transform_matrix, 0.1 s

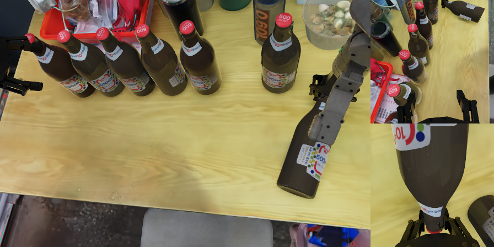R 428 -343 33, 4 9 -99, 33 94 10, 29. L 405 184 277, 17 -70 -69, -97 -22 -1, 72. Camera 149 -209 704, 31 24 -92, 6 -97 -23
right matrix: -0.942 0.334 0.038 0.428 0.336 0.937 0.094 -0.343 -0.004 0.101 -0.995 0.033; gripper: 0.029
left matrix: 0.150 -0.975 0.165 0.405 -0.676 -0.223 -0.702 0.184 0.721 -0.007 -0.693 0.277; gripper: 0.072

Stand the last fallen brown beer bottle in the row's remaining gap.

right matrix: -0.944 0.326 0.045 0.428 0.329 0.940 0.093 -0.341 -0.012 0.102 -0.995 0.039; gripper: 0.000
left matrix: 0.150 -0.975 0.164 0.405 -0.676 -0.223 -0.703 0.184 0.722 -0.006 -0.692 0.277
